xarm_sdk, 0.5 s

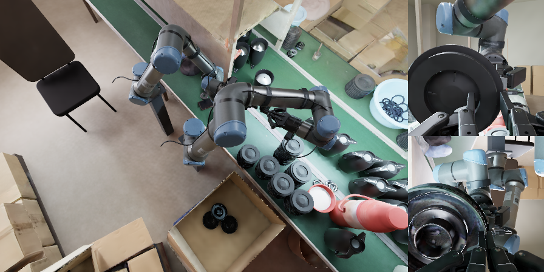R 286 -460 458, -22 95 -20, -97 -22 0, 3. L 288 -406 450, 28 -94 19, -96 -28 1, 30. Camera -242 -622 1361, 23 27 -94, 76 -65 0
right.set_servo_cartesian([286.2, -459.6, 457.9, -179.4, 78.3, -76.5])
right.set_gripper_position(28)
left.set_servo_cartesian([288.3, -406.5, 450.3, 2.6, -79.0, 103.7])
left.set_gripper_position(295)

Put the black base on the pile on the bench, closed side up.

right.set_servo_cartesian([286.2, -459.5, 457.8, -179.2, 78.3, -76.3])
right.set_gripper_position(0)
left.set_servo_cartesian([289.4, -412.5, 450.3, 1.7, -79.6, 104.0])
left.set_gripper_position(301)
